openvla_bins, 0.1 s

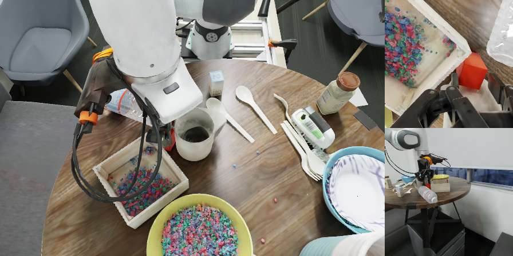R -48 7 529, 6 49 87, 17 -86 48, 43. Camera 535, 0 -45 -89

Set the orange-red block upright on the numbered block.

128 128 128 128 128 128 125
